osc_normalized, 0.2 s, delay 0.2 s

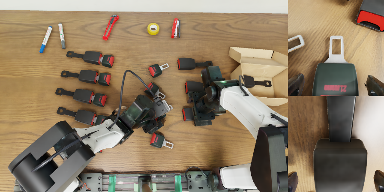R 254 -194 29, -2 18 -98, -99 -12 0, 84. L 252 -55 29, 34 -64 -69, -88 -47 -1, 72. Camera 60 28 788, 33 -4 -94, -2 -100 3

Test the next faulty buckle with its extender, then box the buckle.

[-0.001, 0.004, 0.001, 0.000, 0.000, 0.000, -0.77, 0.000, 0.001, 0.005, 0.000, 0.000, 0.000, -0.51]
